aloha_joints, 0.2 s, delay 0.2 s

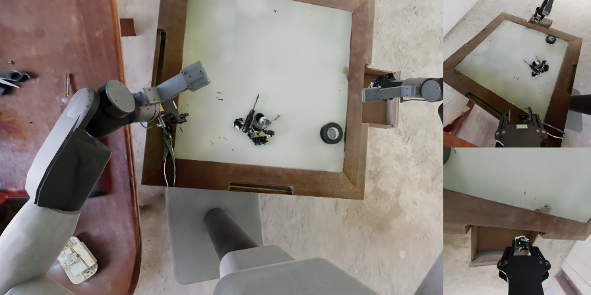R joints 72 58 -105 -44 0 -15 43, 503 -558 32, 29 -10 -95, 96 9 28, 33. L joints -48 53 53 -99 -20 49 -59, 453 151 164, 17 -47 -87, -94 -34 0, 51. Camera 311 172 849, 3 -18 -98, -10 -98 17
[-0.840, 0.932, 0.917, -1.720, -0.341, 0.853, -1.032, 0.73, 1.251, 1.005, -1.825, -0.772, 0.005, -0.255, 0.750, 0.47]

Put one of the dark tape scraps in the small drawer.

[-0.840, 0.932, 0.917, -1.720, -0.341, 0.853, -1.032, 0.71, 1.115, 0.840, -1.828, -0.504, 0.039, -0.346, 0.658, 0.42]
